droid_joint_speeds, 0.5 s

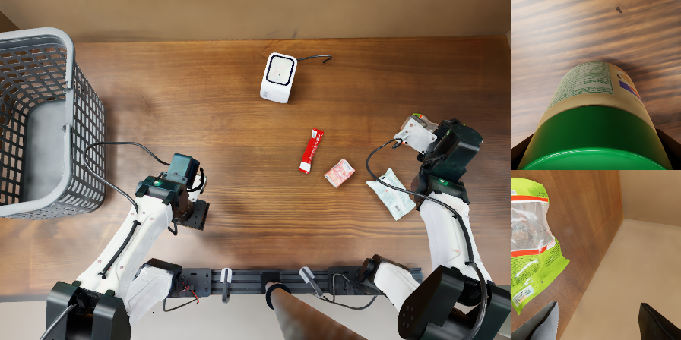R joints -22 72 37 5 13 -89, 341 -433 183, 70 -53 -47, 43 -21 88, 56. L joints -15 70 38 -58 0 -1, 164 207 63, 1 0 -100, -26 -97 0, 67. Camera 26 33 893, 30 0 -95, -1 -100 0

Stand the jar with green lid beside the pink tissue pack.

[0.00, 0.00, 0.00, 0.00, 0.00, 0.00, 0.46, 0.00, -0.28, 0.12, -0.18, 0.01, 0.01, 0.40]
